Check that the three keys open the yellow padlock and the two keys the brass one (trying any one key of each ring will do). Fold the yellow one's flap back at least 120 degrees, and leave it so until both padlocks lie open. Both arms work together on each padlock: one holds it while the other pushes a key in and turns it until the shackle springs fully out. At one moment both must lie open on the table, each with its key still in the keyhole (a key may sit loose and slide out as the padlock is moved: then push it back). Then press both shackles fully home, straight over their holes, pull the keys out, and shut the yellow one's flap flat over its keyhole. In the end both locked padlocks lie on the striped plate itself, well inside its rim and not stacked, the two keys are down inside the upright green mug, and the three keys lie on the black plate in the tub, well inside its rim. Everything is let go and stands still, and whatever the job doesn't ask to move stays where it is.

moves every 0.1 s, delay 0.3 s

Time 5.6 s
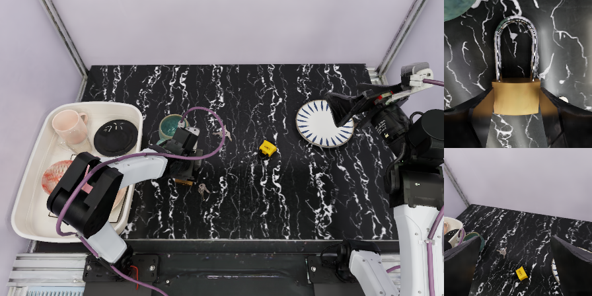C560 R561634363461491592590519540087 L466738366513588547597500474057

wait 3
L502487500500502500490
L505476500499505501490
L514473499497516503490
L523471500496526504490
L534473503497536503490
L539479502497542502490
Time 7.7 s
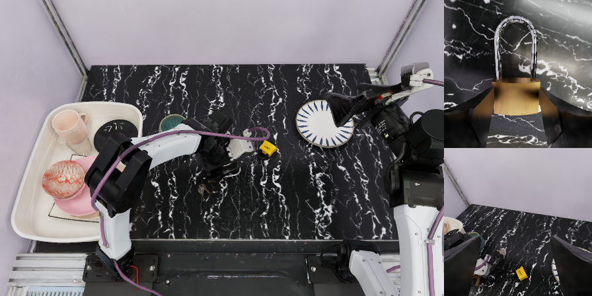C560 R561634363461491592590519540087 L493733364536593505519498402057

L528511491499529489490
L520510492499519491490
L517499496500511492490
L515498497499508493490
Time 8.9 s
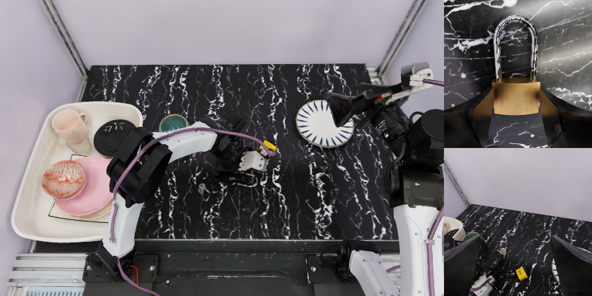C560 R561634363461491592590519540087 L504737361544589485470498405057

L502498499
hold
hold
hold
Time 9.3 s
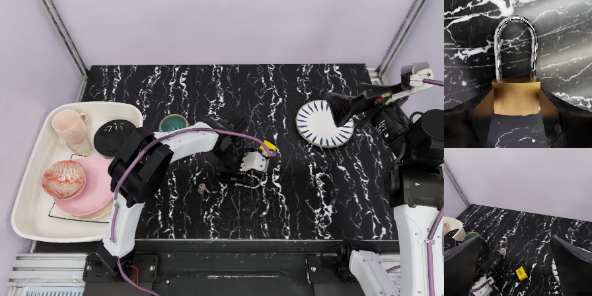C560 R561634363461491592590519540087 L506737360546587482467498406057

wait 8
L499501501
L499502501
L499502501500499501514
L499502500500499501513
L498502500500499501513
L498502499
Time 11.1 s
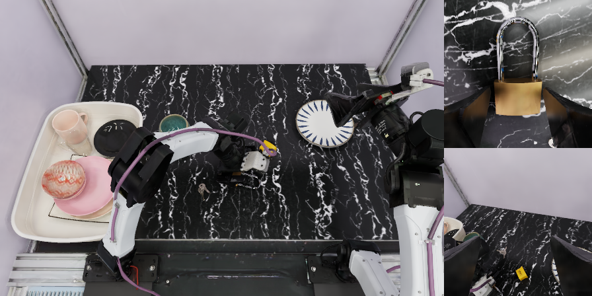C560 R561634363461491592590519540087 L507737361547587483467499406069

R465538505491494501500 L497478498
R450555506488492499500 L489461499499494497500
R449560506487494497500 L482444501500489491500
R453558507488497495486 L469433501501479481500
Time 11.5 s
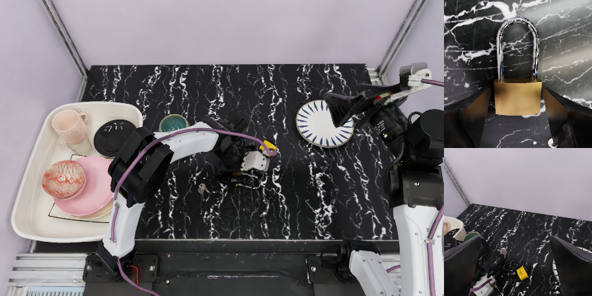C560 R558636363459492591588520542087 L507737361547587483468498405069

R454557507490498493486 L454433499499472474500
R455555505492498491477 L445443496499468469500
R454553504494497490487 L448449498500468466500
R453550501496496489478 L450452495502470463481
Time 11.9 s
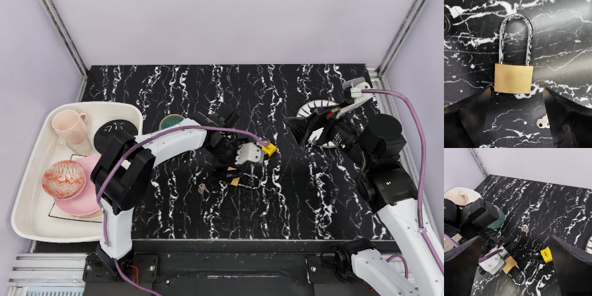C560 R539657362446509583582527551079 L501724360555582488479500402069

R451549500497496489487 L451449494504472461481
R450549498499495488478 L450448492508476461472
R450548497500494488487 L450448491511480463485
R450548496501494487478 L457454489512486469488
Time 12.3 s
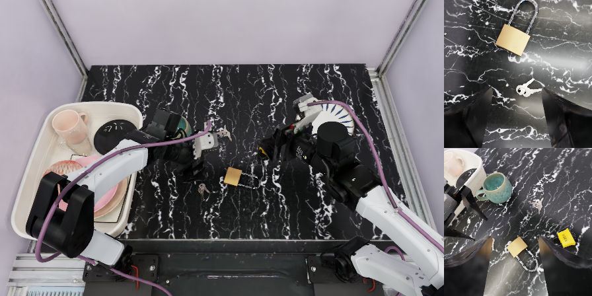C560 R522678360440527575580525555054 L481711357577563511515500401058

R450548495502493487487 L463461487511491475500
R449549494503492487484 L481475489507497484500
R449547495504492488492 L494487492504501491500
R451542497506492490494 L503496495501504495500
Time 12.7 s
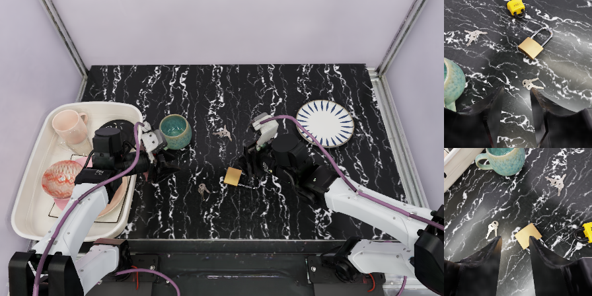C560 R506698357438543566577517561030 L463697355587532539541499409036

R451536500507492492500 L502501498500503498500
R460526505508494498500 L501503499
R469521508509496501500 L500504500
R479505510508499504500 L500504500
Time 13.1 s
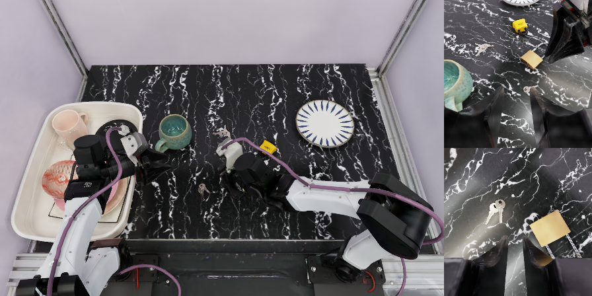C560 R494721351442559556572506569018 L459691354589520542543499410035

R484493510508500506500 L499504501
R487486508507500505500 L500502500
R489486507506500505500 L500501501
R492490505505500503500
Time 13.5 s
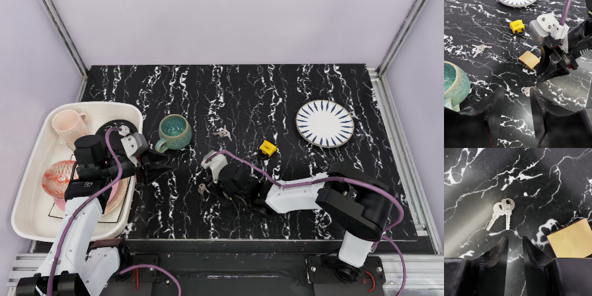C560 R487733351442561554569501572018 L460692353589520540541498409035

R492491504504500503500
R494492503504500502500
R495494503
R497496503
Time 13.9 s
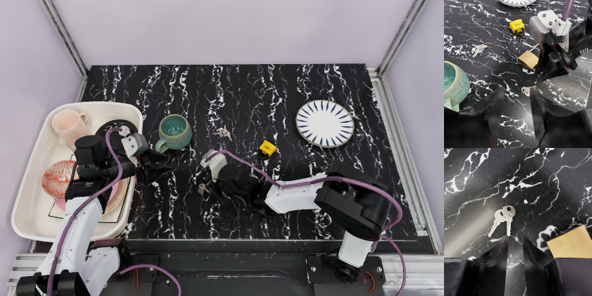C560 R486731352441558556569501572018 L460692353589520540541499409035

R498498502
R498498501
R498499501
R498499501
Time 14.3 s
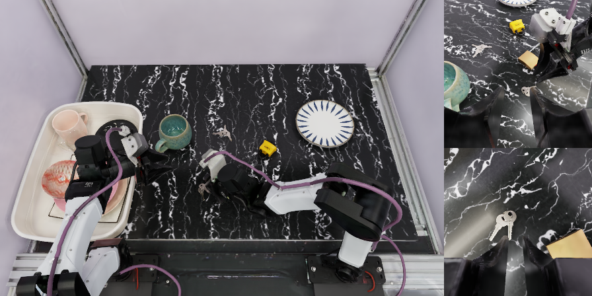C560 R485730352440556558569499572018 L460692353589520540541499409035

hold
hold
hold
hold
R498505499
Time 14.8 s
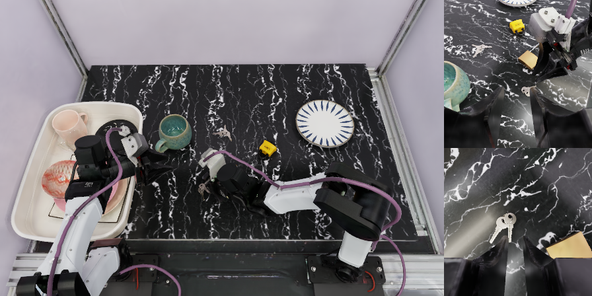C560 R484729353440555558569499572018 L460692353589520540541499409035

R496508499
R495510500499499500500
R495506500
R494503501
R493501501
R492503501
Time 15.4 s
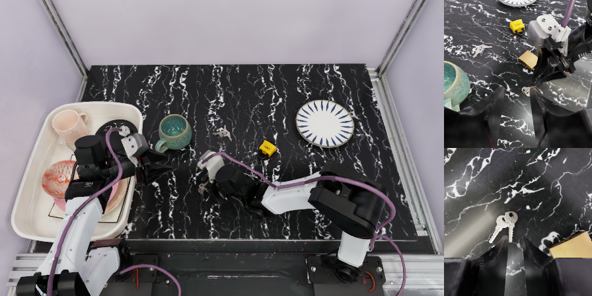C560 R484732352441557557569499573018 L460692353589520540541499409035

R493506500
R494504500
R496500500
R496497501
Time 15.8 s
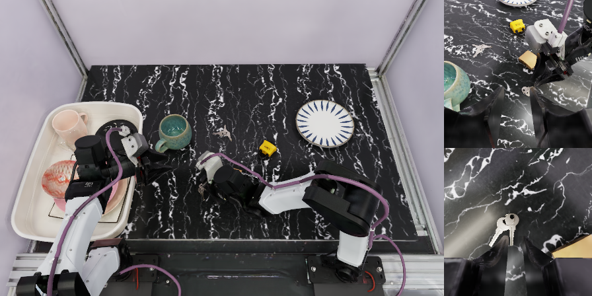C560 R483734353441557557569499573018 L460692353589520541542499409035

R497496501
R497496501
R498497500
R499498500
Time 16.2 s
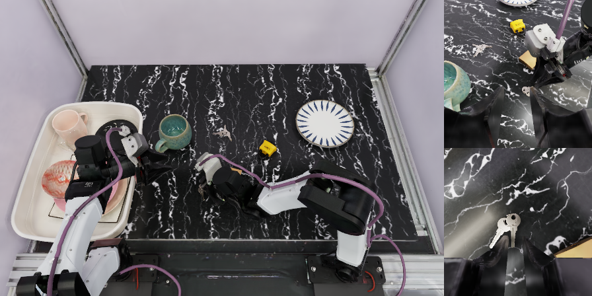C560 R482735353440557557568499573018 L460692353589520541542499409035

hold
hold
hold
hold
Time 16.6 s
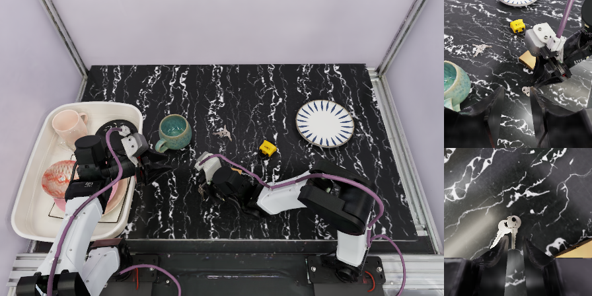C560 R482735353440556557568499573018 L460692353589520541542499409035

hold
R500503499
R499506498
R499509497
R500511497
R502514497
R503514497
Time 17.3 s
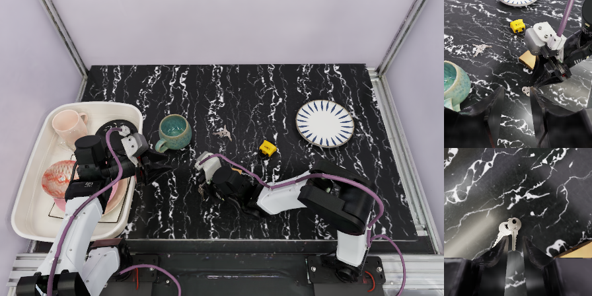C560 R481734353439555557568499573018 L460692353589520541542499409035

R504513497
R505512497
R506510497
R506510497
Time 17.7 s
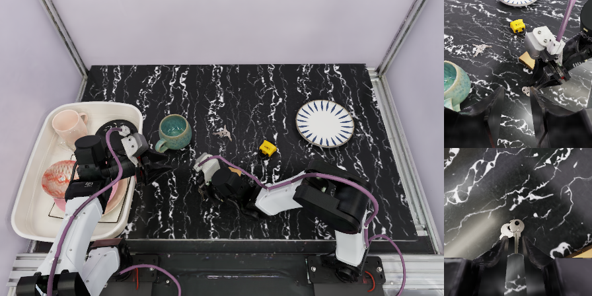C560 R480736353438554557568500573018 L460692353589520541542499409035

R507511496
R507511496498500498500
R507511496498500498500
R507509497
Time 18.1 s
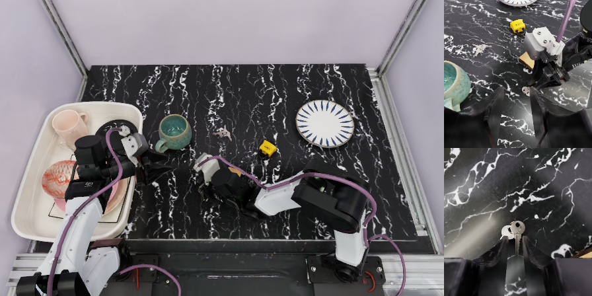C560 R480736353438553558568500573018 L460692353589520541542499409035

R504505498
R504505498
R504505498
R504505498
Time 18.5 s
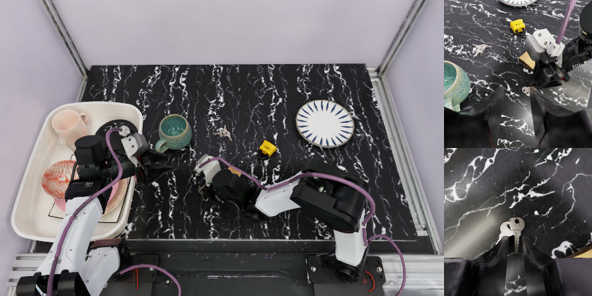C560 R480737353438554557568500573018 L460692353589520541542499409035

R503505498
R503505498
R503505498
R503505499
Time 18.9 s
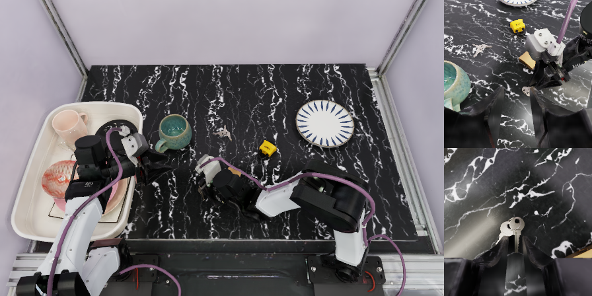C560 R480737353438553558568500573018 L460692353589520541542499409035

R503505498
R503505498
R503505498
R503505498
R503505498
R503504498
R503504498
R503504499
R503504498
R503504498499500498481
R502504498499500498481
R502504497498499498489
R501504496
R501504496
R500503497
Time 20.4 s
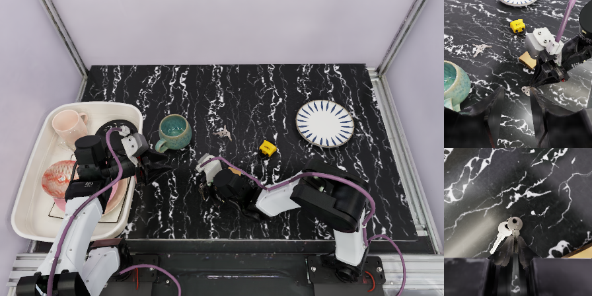C560 R481737354439553558569500572005 L460692353589520541542499409035

R500503497
R500503497
R500503496
R500503496
R500503496
R500503497
R500503497
R500503497
R500491496
R500479497
R500467497
R499456499
R493440504502499502496
R487424509504498506496
R490407515505489505496
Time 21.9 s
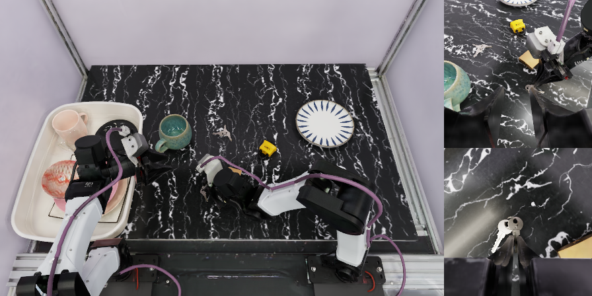C560 R484737351442560555568499573005 L460692353589520541542499409035

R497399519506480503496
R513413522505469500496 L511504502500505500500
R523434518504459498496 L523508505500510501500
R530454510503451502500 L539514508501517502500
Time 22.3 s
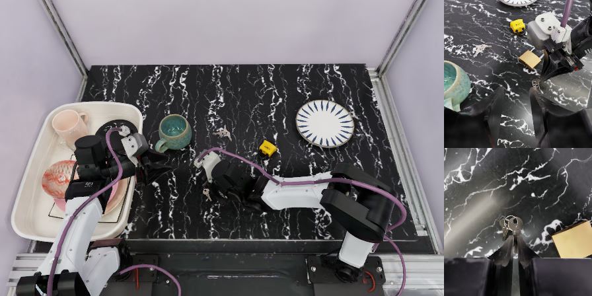C560 R486727350444567548565500576005 L460692353589520541542499409035

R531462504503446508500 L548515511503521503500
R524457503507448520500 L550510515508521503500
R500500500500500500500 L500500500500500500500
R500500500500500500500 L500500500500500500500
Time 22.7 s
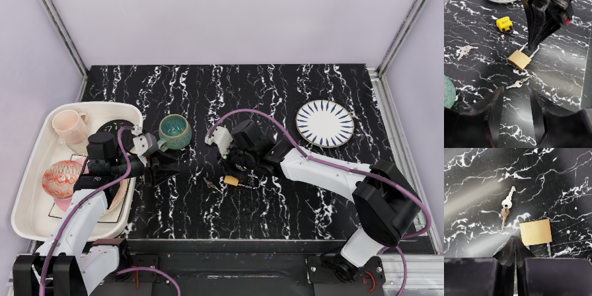C560 R498715356437573526542503591000 L467698352593523528530493405035

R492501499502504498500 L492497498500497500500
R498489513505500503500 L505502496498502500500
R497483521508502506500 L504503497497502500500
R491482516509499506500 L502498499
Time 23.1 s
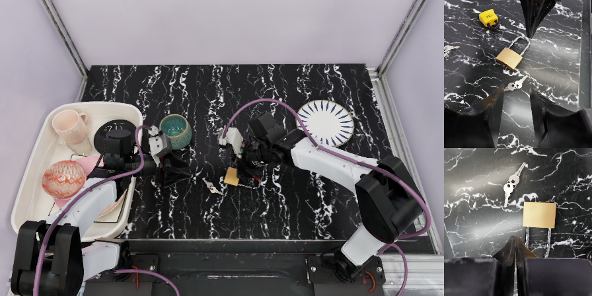C560 R505717352435575509527513595000 L472703352595525520523491403035

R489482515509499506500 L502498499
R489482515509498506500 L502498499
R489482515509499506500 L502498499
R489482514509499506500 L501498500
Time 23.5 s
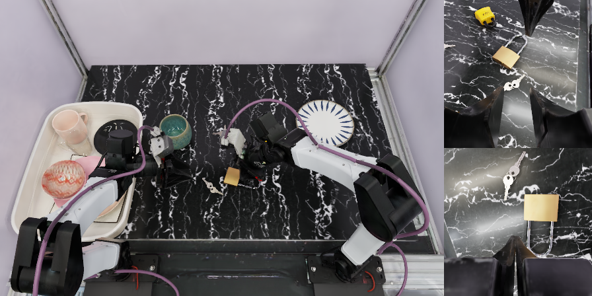C560 R507719353436577508530515594000 L473704352595526518521489403035

R490483513508499506500 L501498500
R492485510506499505500 L500498500
R495487507505499504500 L500498500
R497491503503499502500 L500498500
R499495500 L500498500
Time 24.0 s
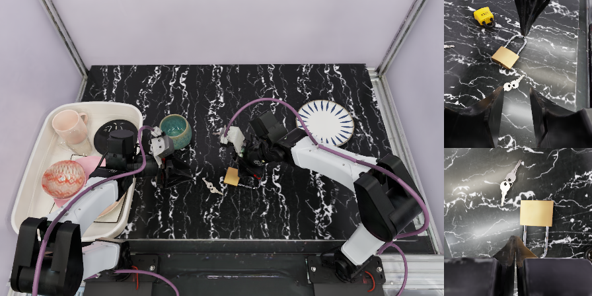C560 R505717355434574511529511595000 L473704351595526517521489403035

R500497499 L500498500
R501499498 L500498500
R501500498 L500498500
R501501498 L500498500
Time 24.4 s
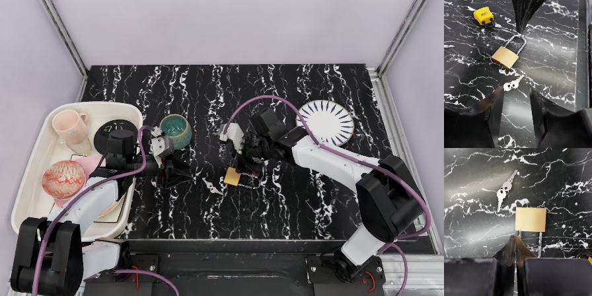C560 R504714357432572514528508596000 L473704351595526517521488403035

R501502498 L500498501
R501502498 L500498501
R494511495501503501514 L500498501
R486521491504506503508 L500498501
R481530488506509506517 L500498501
R480534487506510507508 L500498501
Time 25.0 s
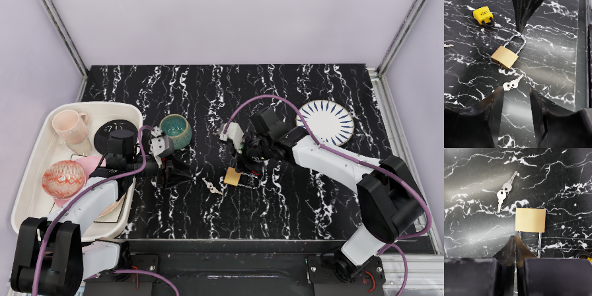C560 R504714357432572514528508596000 L473704351595526517521488403035

R482528495507512508508 L500498501
R483518503508513509500 L500498501
R488511506506511507500 L500498501
R491512504504510506500 L500498501
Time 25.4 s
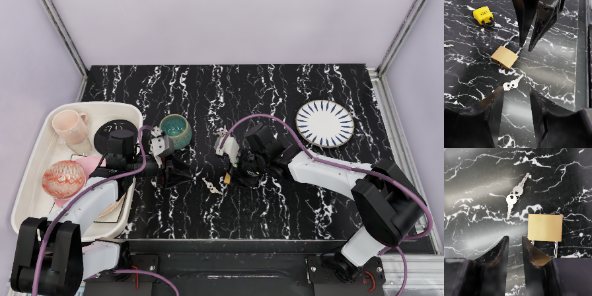C560 R499722351430569518529506595017 L473704351595526517521488403035

R494514502503509505500 L500498501
R496519498501509504500
R497521496500508503500
R497521497500508502500
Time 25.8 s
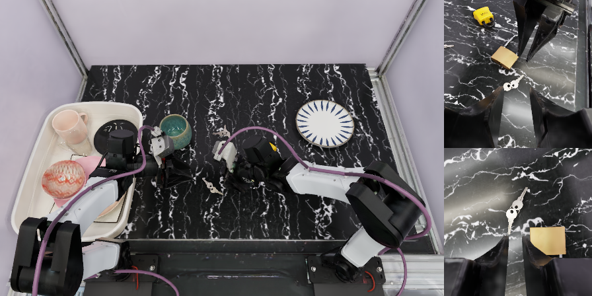C560 R495723352426561527535502594017 L473704351595526517521488403035

R498522497500508502500
R499524496499508501500
R501522497499507501500
R503520499499506500500
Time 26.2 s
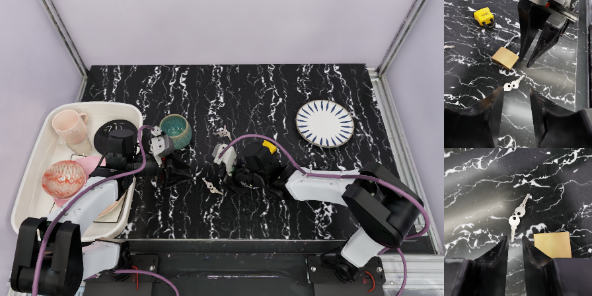C560 R493724351424557531538501593017 L473704351595526517521488403035

R504518500499505499500
R505517499498505498500
R506519498498505497500
R506519498497505497500
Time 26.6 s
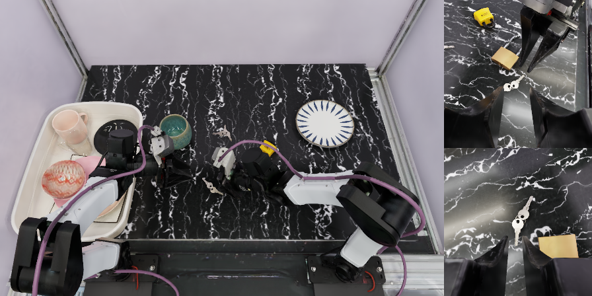C560 R491725350423554533540501592017 L473704351595526517521488403035

R506518497498504497500
R504511499498503498500
R501503501
R499498501
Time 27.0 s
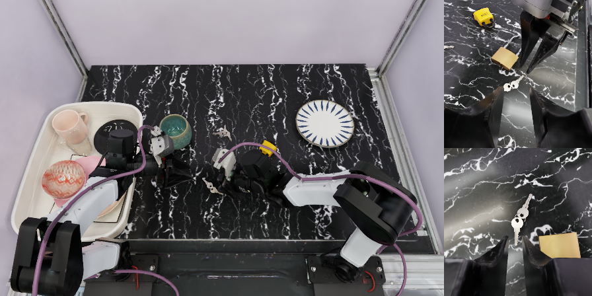C560 R492728350424555534542502591017 L473704351595526517521488403035

R499498501
hold
hold
R497506500501499501500
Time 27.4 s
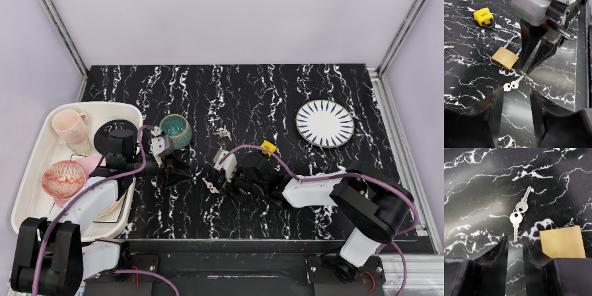C560 R493730349426557536544502590017 L473704351595526517521488403035

R495511501
R493515501
R495516500501500500500
R495511500
R497506501
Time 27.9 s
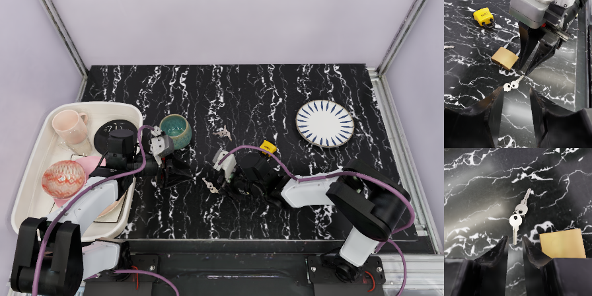C560 R492732350425556536544502590017 L473704351595526517521488403035

R499505501
R501507501
R501510500
R502512499
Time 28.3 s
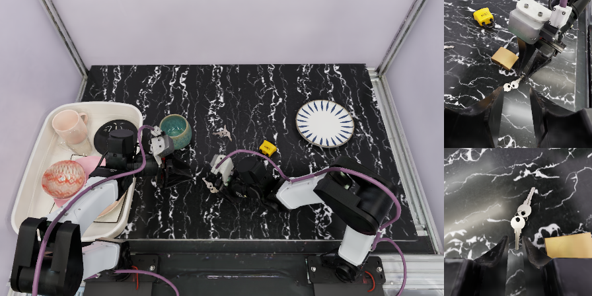C560 R490735350425556536544501590017 L473704351595526517521488403035

R502509499
R502505499
R503505498
R503505498
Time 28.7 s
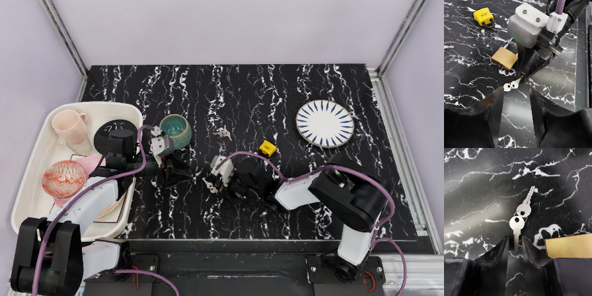C560 R490737350425555536544501590017 L473704351595526517521488403035

R503505498
R503505498
R503505498
R503505498
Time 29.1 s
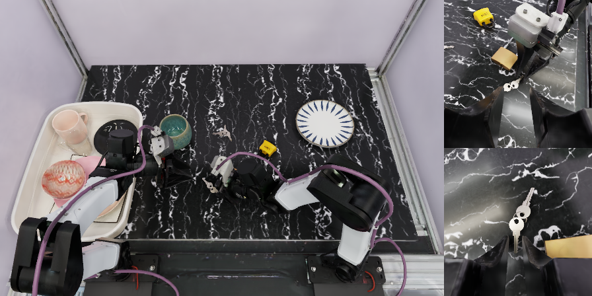C560 R490737350424554537544501590017 L473704351595526517521488403035

R503505498
R503505498
R503504498
R503505498
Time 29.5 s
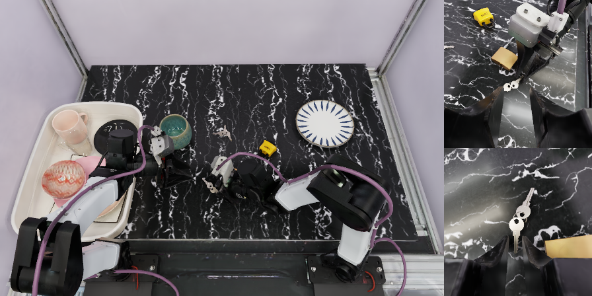C560 R490737350424554537544501590017 L473704351595526517521488403035

R503504498
R503504498
R503504498
R503504498
R502504498
R502504498
R502504498
R502504498499500499482
R502504498499500499482
R502504497499500499489
R502504496
R502504497
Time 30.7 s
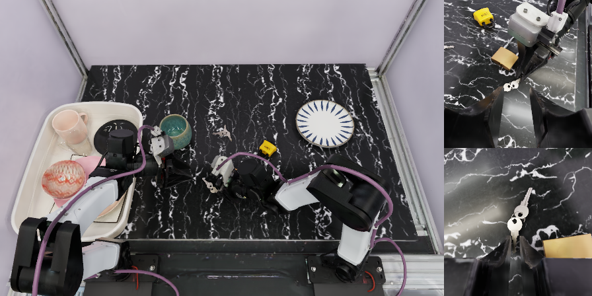C560 R490737351425554538545500589008 L473704351595526517521488403035

R501504497
R501504497
R501504497
R501504497
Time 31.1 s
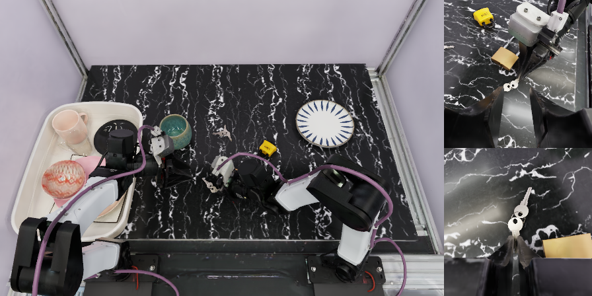C560 R490737351425553538545500589005 L473704351595526517521488403035

R501504497
R501504497
R501504497
R501504497
R501504497
R501492497
R501480497
R502468497
R500456499
R495442505502499502496
R488428512505499505496
R482430516508499509496
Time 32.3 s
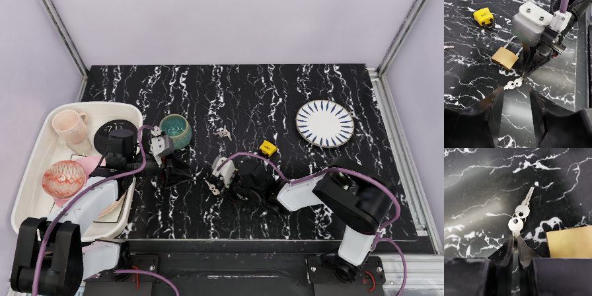C560 R493737348427559536545501589005 L473704351595526517521488403035

R481439517509498511496
R487439516509495509496
R490432517508492507496
R486428520510493509496
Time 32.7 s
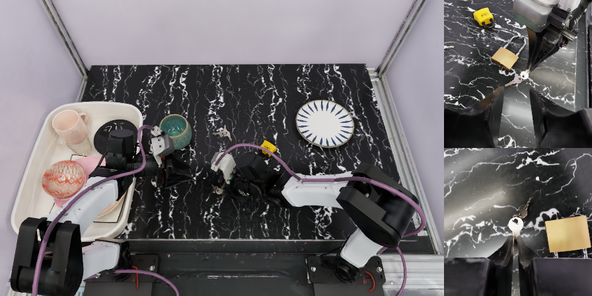C560 R494729347431564533545503589005 L473704351595526517521488403035

R484432522512494512496
R487442518512495511496
R496448518510488508496 L507497504503503500500
R502441524511482507496 L514495508507506500500
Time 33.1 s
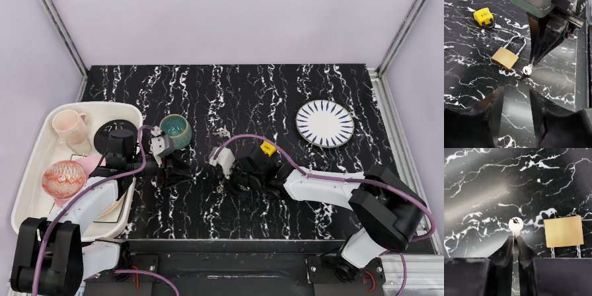C560 R494723346431567528542505591005 L473704351595526517521488403035

R505436529512475510496 L524493514511509500500
R507439527512471511496 L531493518514511501500
R501450517512475511496 L524496516512508501500
R503456514511474513496 L523497515510504500500
